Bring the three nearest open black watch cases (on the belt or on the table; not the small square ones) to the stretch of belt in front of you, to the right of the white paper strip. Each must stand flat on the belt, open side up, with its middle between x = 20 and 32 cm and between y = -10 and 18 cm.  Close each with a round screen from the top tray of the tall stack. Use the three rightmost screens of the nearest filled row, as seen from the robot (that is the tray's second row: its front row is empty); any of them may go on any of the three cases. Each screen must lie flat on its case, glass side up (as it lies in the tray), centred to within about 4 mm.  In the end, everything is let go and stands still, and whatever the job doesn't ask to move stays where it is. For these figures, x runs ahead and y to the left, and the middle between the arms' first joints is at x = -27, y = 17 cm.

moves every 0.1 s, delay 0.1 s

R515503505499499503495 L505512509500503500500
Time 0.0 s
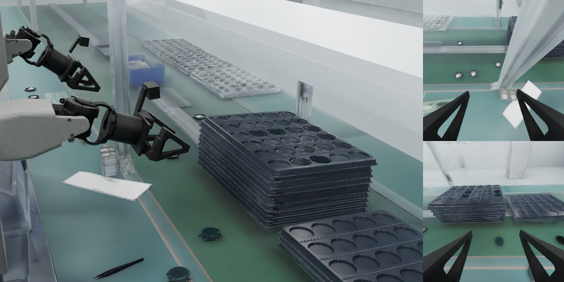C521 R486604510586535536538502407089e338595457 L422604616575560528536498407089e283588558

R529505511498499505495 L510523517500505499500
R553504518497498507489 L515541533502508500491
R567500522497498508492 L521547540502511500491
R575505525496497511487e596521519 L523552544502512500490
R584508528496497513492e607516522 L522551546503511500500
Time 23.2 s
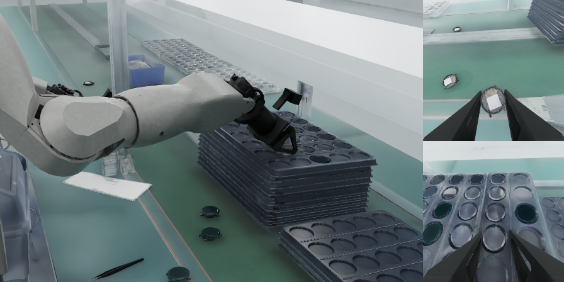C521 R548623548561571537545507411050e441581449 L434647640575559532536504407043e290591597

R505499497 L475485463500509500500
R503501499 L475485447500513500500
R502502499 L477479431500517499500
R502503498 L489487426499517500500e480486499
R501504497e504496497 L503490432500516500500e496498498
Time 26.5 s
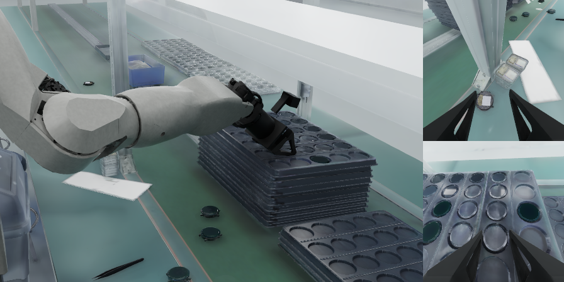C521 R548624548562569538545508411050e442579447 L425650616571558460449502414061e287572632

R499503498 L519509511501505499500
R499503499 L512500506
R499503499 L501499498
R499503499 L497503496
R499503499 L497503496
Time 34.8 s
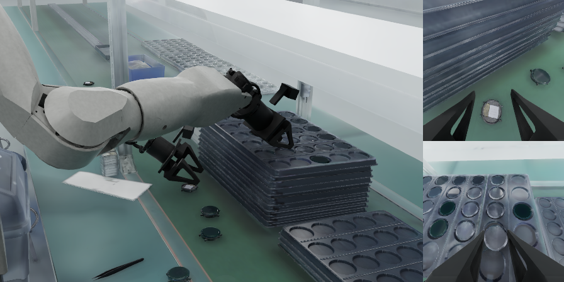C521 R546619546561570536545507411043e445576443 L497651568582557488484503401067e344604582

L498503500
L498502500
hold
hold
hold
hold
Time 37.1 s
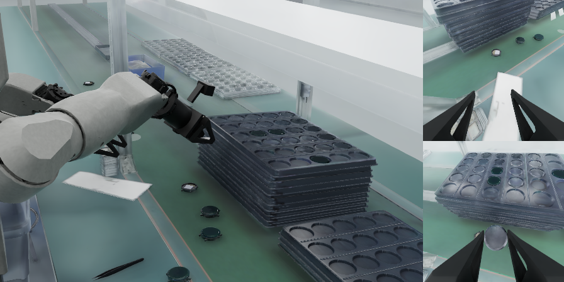C521 R499621556559567544555506417043e425584433 L443639583580559487481503402067e291591598

R472534516500498501500 L471493524500502499494
R467545522500497501500 L467497534499503500494
R471554520500498499500 L472499548501502500494e476476524
R471557521501497500500 L479502547e484481520
R483550512e480514517 L488506547
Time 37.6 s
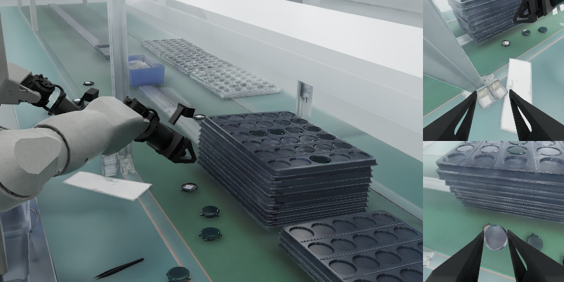C521 R487639564558566547559506419043e417591438 L429637600580559486480504402060e279581608

R495542504e484511515 L493509556499502500500
R500522500 L501514572
R500508501 L507516576
L514515569
L518512567
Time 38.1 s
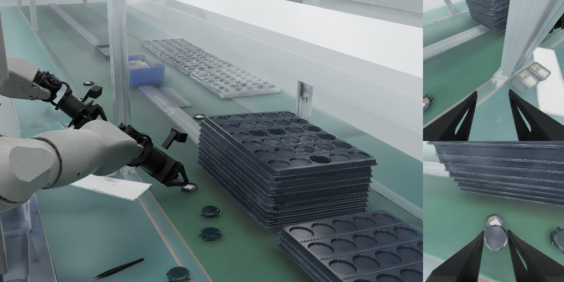C521 R483653566557567547559506420043e412594442 L427644628579559483477503403060e282577619

L518513569
L518513571501500499500
L518512573
L519512573
L517509560501500499500
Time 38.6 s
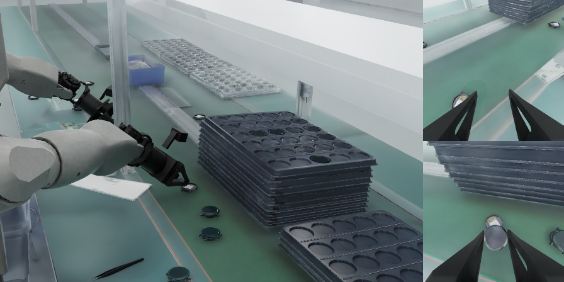C521 R483653566557567547559506420043e412594442 L433652660579559483477502403060e295579630

L515507547
L510502525
L506498508
L503498499
L501500498
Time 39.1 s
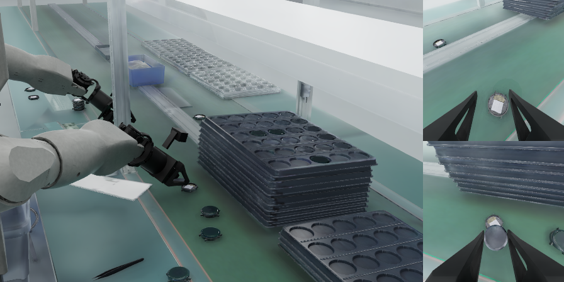C521 R483653566557567547560506420043e412594442 L437654677579559484478504403060e306580635

L501500497
L501500498
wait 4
R501503503 L496508497
R503506506 L492516494
R504506508 L493517495
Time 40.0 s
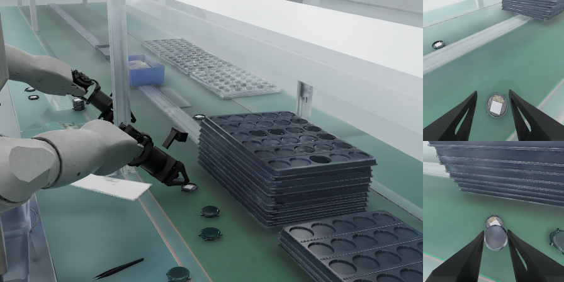C521 R483653567557567547560506420043e412594443 L437654676580558483477504403060e306580635

R506505507 L494518496
R504503505 L497512499
R502503504 L500507502
R501502502 L500504502501500500478
R501502501 L501501502501500500478
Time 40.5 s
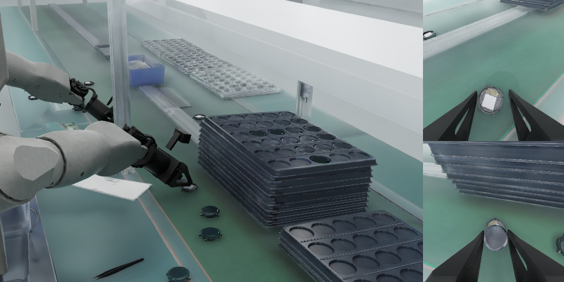C521 R485655569557567547559506420043e413595446 L434661674579558483476503403055e306581633

R501501501 L500501500500500500488
L500502500500500500495
L500496500500500500495
L500491500500500500495
L499484501500500500505
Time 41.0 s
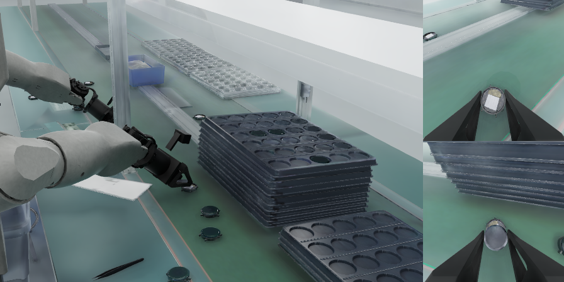C521 R485655569557567548559506420043e413595446 L435661674580558483476504403043e306581634

L500478501
L499485503
L499493504
L499499501
hold
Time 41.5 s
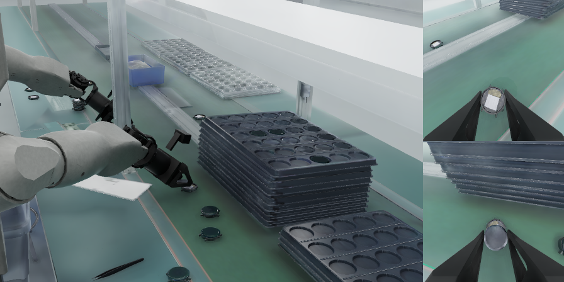C521 R485655569557567548559506420043e413595446 L435654675580558483476504403043e304579635

hold
hold
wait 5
R503501502 L494496486
R507501505 L489492472
R508502506 L482491453
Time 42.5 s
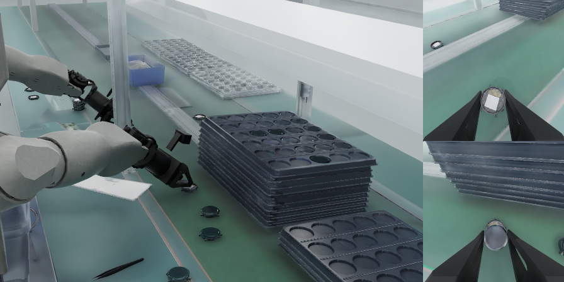C521 R486656569557567547559506420043e413595447 L435652672580557483477505403043e302579634

R506500505 L483497462
R504501504 L481495457
R502501502 L486497472
R502503502 L486487460
R501502501 L487495471
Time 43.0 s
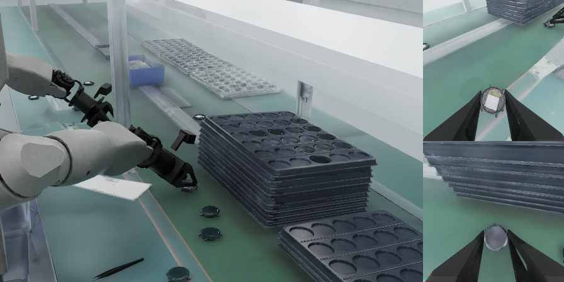C521 R488656571558567547559506420043e414595449 L428649654580558483476504403043e289576628

R501503501 L483490457
R501504501 L477490445
R500505501 L474485430
R500503500500500501514 L474488425
R500501500500500501513 L477490428
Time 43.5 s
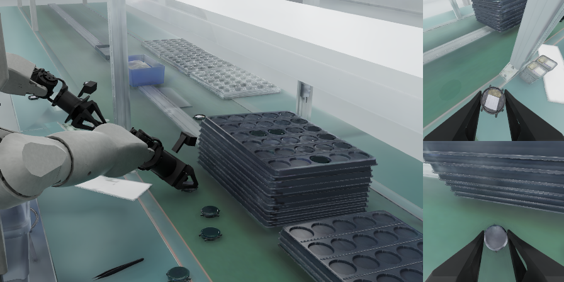C521 R489658572558567547559506420045e414595450 L420642631580557483476505403043e277572620

R500500500500500500509 L489490429e481502467
L499491429e491509466
R500494500 L508496440
R500489500 L515495453
R501477497 L527498459
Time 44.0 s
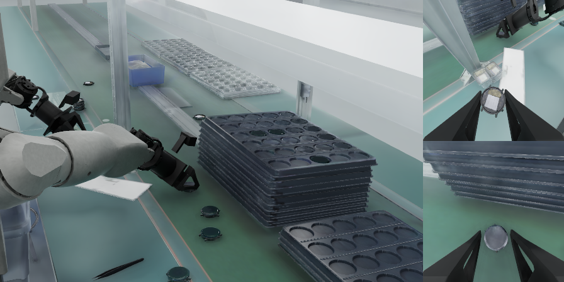C521 R488657572557567547559506420055e415595450 L417640597579559481475502403043e270574606

R503468494500501501500 L538498456
R513458478499504501500 L549499457
R510474480499503500500e497497487 L538498472
R511471476499503500500e495497484 L541501481
R503488483 L529501492
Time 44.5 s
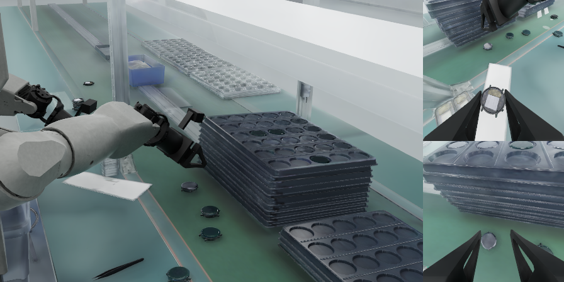C521 R495640567560566545556506417055e416593445 L433639578580557481476502403043e283587596

R503474480500502503500 L536507482
R504482484 L531501486
R513468474499504500500 L542503481
R510480481499503500500 L532502489
R513471481499502501495e498498494 L543504485
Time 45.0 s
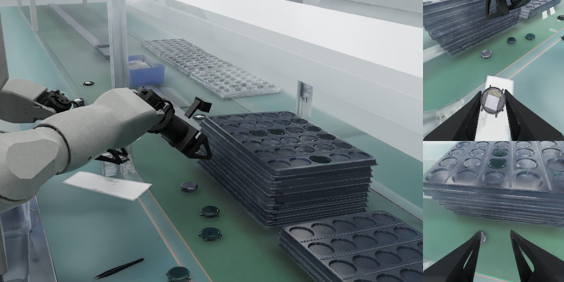C521 R498629558560569541552506415055e416592440 L448642572579558482476503403043e297595591

R509481487499502501495e498500498 L531503490
R514474482499504501500 L543505481
R526475491500503502500 L556503477
R544472495500503501500 L568508471
R562480507500504499500 L575501470
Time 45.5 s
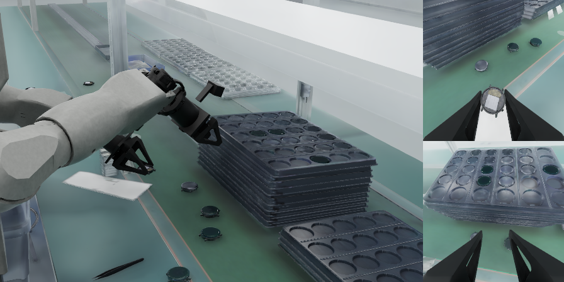C521 R507618552559571538548507413050e418591441 L467647564578560482476503403043e316601585

R564490520 L574499471
R560500529 L564506475
R558503528500501500500 L554514478
R549508519 L534523486
R538512513e527486521 L517532492
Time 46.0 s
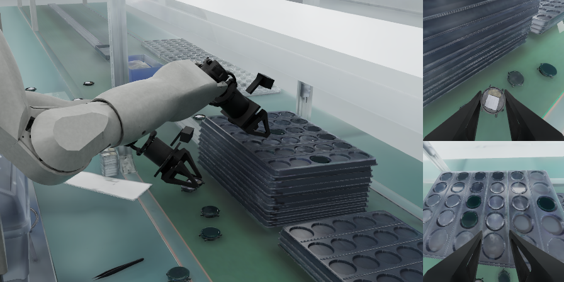C521 R536617560560571536545507411050e435587456 L497650553580557482476502403043e345604575

R518514506e517490506 L504529499
R505514498 L500521500
R501511492 L501509499
R500509494 L501506499
R499509496 L501505500501500500514
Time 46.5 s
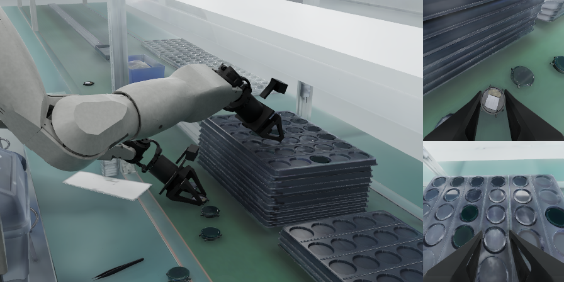C521 R543621564561570536545507411050e441583460 L499661552579558482476502403043e350604574

R499509496e503497495 L500505500501500500514
R499508497e504496494 L500503500501500500510e502500507
R499507496 L500503501e502500509
R502503495 L501495500
R500505495 L501489504
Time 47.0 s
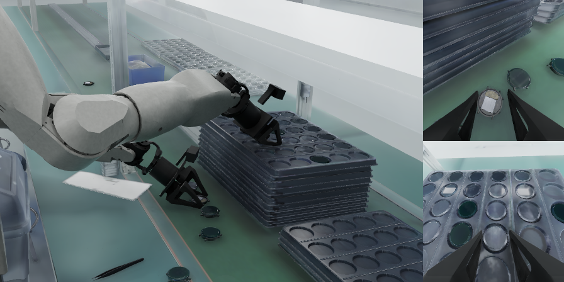C521 R541624564561571536545507411050e441583459 L499661550580557482476502403055e350604574

R500506495 L500482502
R500506494 L501475500
R500505494 L501483499
R500505494 L500495500
R500504494 L498502500
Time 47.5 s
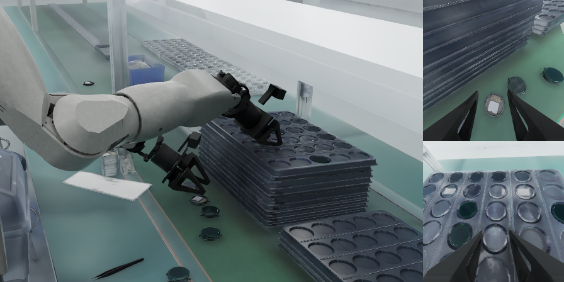C521 R542624564561570537545508411050e441583459 L501652551581557482476503403055e350604575

R500504494 L498503500
R500505494 L498503500
R500505495 L499502500
R500504495 L499502499
R500504495
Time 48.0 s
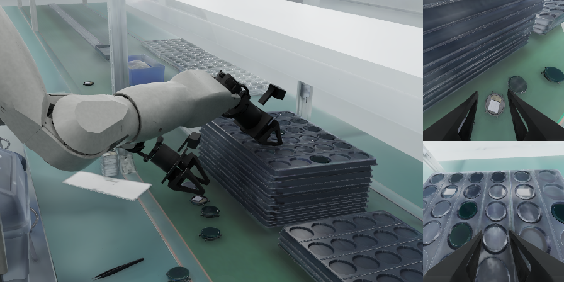C521 R542624564561570537545508411050e441583459 L500652551580557483476503403055e349604576

R500504496
R500504496
R500503496
R501503496498500501487 L486497506
R500504496498500501487 L472493513500498500500
R499503498499500501494 L450490523500497500500
R499503499499500501495 L439491527499496501500
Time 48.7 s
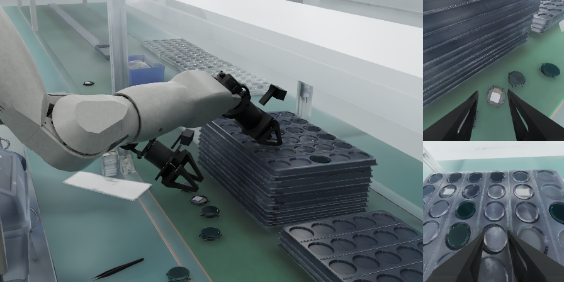C521 R542624563561570537545508411043e441583458 L494650554581557483477504403055e343604578

R500503498499500500494 L456496519
R500496499499500500504 L455495519500497500500
R499489499 L451489522500497499500
R500490499 L462484516
R492484499e503495489 L454494519500498501500
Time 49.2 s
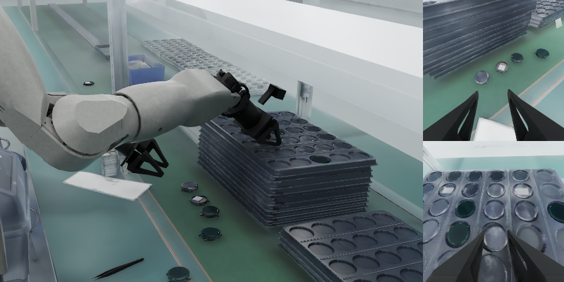C521 R541624562561571535545506411043e441583458 L472644564582556487482503402055e320603582

R493486501e504495489 L468500513
R490479498 L464486519500497499500
R493482506503498499500 L473492509
R470482506504495499500 L462489515500498499500
R474487508504496499500 L470495511
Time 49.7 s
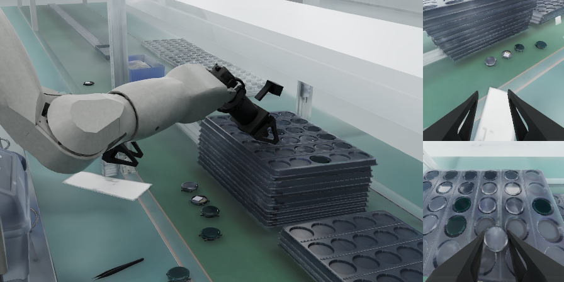C521 R538620557562572532543504410043e441581451 L455642572581557490486503401055e303598586

R459491501504495500500 L462491518500498499500
R474494500503497500500 L471494512
R457489499503495499500 L471490514500498499500
R446487494503495498500 L467491513500498500500e467483501
R433495495505493498500 L477494509
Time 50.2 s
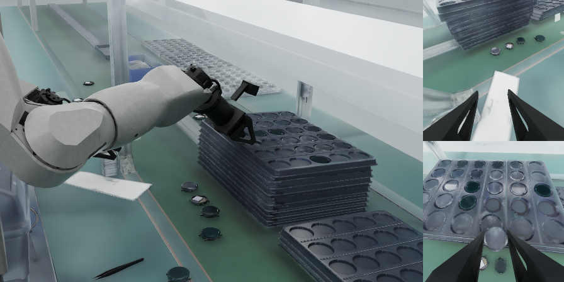C521 R522618553561571536548504412043e434583441 L440639579582557492489503401055e289592589

R433513492504493499500 L489498502
R444537495502493499500 L499500496
R453548500503493499500e468508485 L502497499
R467554503503494499500e472512496 L502497499
R473558506504495500500 L501499499
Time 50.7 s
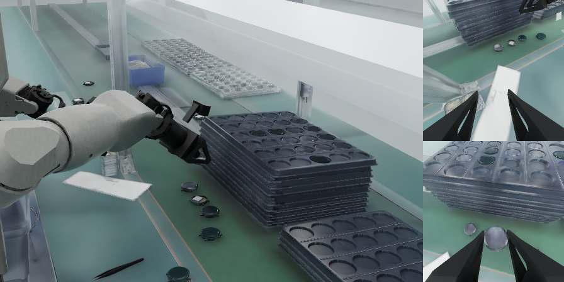C521 R496633547559568543556503418043e420584426 L435638581581558494490504401055e283588589

R483551509503497501500
R494537511503498500500
R501512514504499499500
R504495514504499499500e498505509
R503487515504499499500
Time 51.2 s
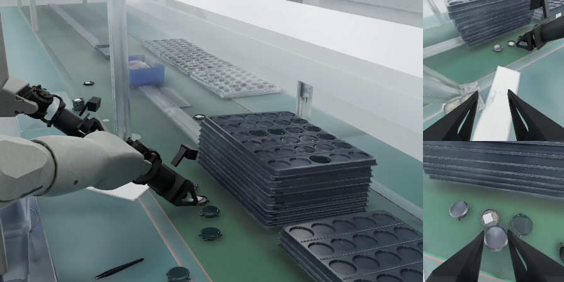C521 R490656545557569544558504419043e414587428 L435638581582557494490503401055e283588589

R501488514504499499500
R497491513503498500500
R496492514503498500500
R499493511503499500500
R501495507
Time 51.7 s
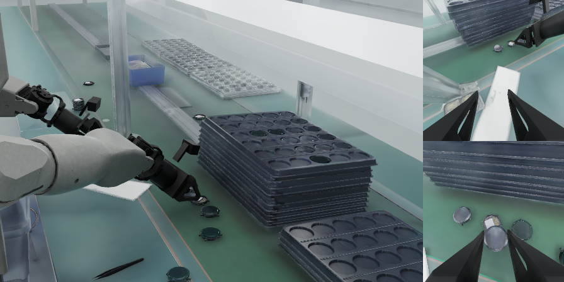C521 R491654547557568546559505419043e413588429 L435638581582557494490503401055e283588589

R501497503
R501498501
R501498501
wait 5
R502503502
R504505504
R505505506
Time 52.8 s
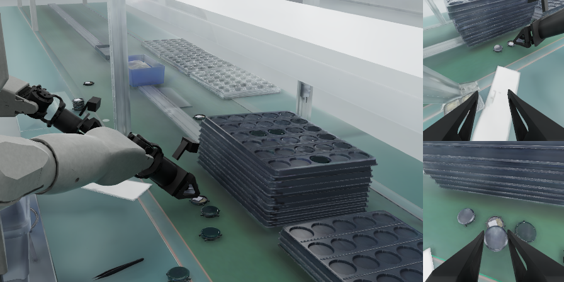C521 R491653549557567547559506420043e413588430 L435638581582557494490503401055e283588589

R506506505
R503505503
R502504502
R501502501
R501502500
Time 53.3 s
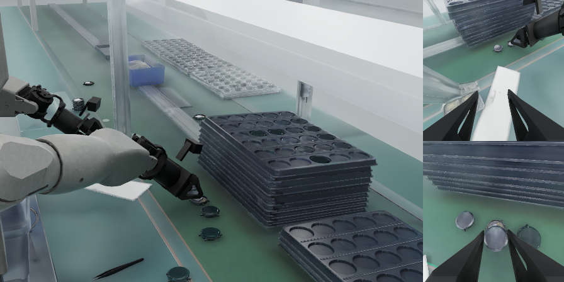C521 R492654551557567547559506420043e414589432 L435638581582557494490503401055e283588589

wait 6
R503501502
R506502505
R508501506
R508501506
R505502504
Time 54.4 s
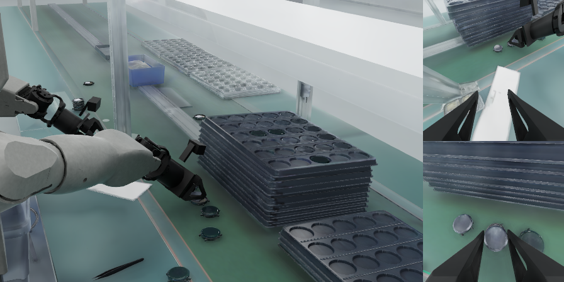C521 R495655553557567547559506420043e415590434 L435638581582557494490503401055e283588589

R503504502
R501505501
R500506500
R500504500500500500514
R500501500500500500513
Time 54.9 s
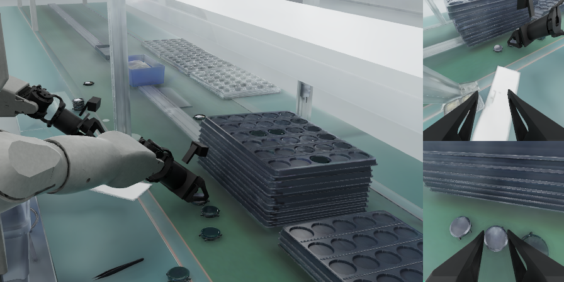C521 R496657553557567547559506420045e416590436 L435638581582557494490503401055e283588589

R500499500500500500509
hold
R500494500
R500488500
R498477499
R497470497
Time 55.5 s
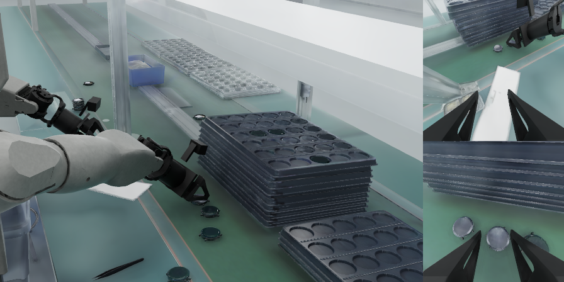C521 R495655554557567548560506420055e416590436 L435638581582557494490503401055e283588589

R496467492
R492470490
R490485492e491499490
R494498495e492501496
R493506498
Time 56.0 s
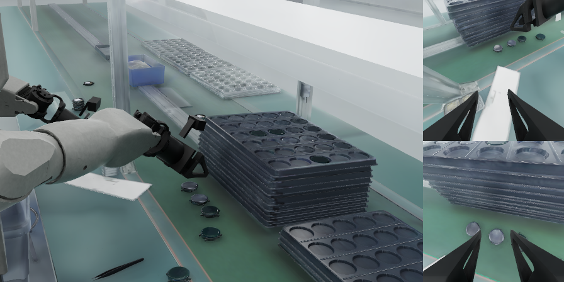C521 R495640552558566548559506420055e416588431 L435638581582557494490503401055e283588589

R495505499
R497503499
R497502499
R498502499
hold
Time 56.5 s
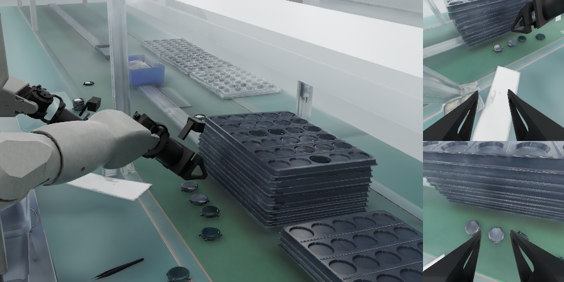C521 R494641552558567547559506420055e415588431 L435638581582557494490503401055e283588589

hold
hold
hold
hold
hold
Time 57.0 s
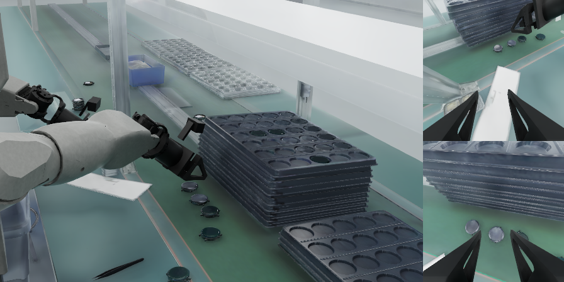C521 R494642552558567547559506420055e415588431 L435638581582557494490503401055e283588589

hold
hold
hold
hold
hold
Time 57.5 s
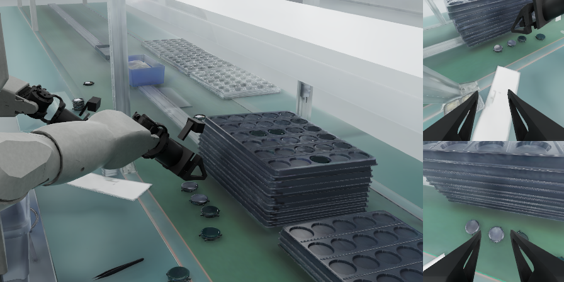C521 R494642552558567547559506420055e415588431 L435638581582557494490503401055e283588589

hold
hold
hold
hold
hold
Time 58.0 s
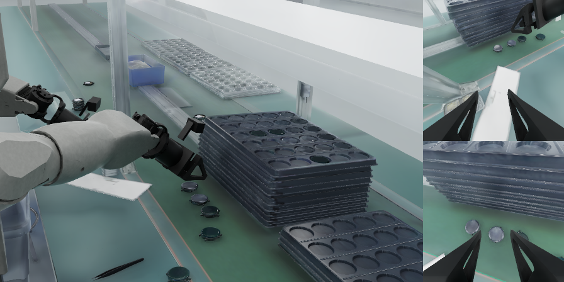C521 R494642552558567547559506420055e415588431 L435638581582557494490503401055e283588589

done
